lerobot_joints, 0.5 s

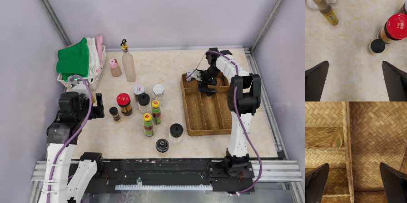R joints 7 125 104 -66 -14 -84, 425 -248 46, 0 25 -97, 100 2 0, 82. L joints -3 38 53 -50 -2 -1, 217 305 230, 81 1 -58, 0 -100 -1, 88. Camera -175 13 952, 50 4 -87, 1 -100 -4
{"right_j1.pos": 7.0, "right_j2.pos": 124.6, "right_j3.pos": 103.5, "right_j4.pos": -66.1, "right_j5.pos": -14.1, "right_j6.pos": -84.3, "right_grip.pos": 93, "left_j1.pos": -2.9, "left_j2.pos": 38.0, "left_j3.pos": 53.2, "left_j4.pos": -49.6, "left_j5.pos": -2.3, "left_j6.pos": -1.2, "left_grip.pos": 100}

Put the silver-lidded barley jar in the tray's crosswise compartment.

{"right_j1.pos": 8.1, "right_j2.pos": 122.8, "right_j3.pos": 114.8, "right_j4.pos": -80.1, "right_j5.pos": -15.9, "right_j6.pos": -83.1, "right_grip.pos": 94, "left_j1.pos": -2.9, "left_j2.pos": 38.0, "left_j3.pos": 53.2, "left_j4.pos": -49.6, "left_j5.pos": -2.3, "left_j6.pos": -1.2, "left_grip.pos": 100}
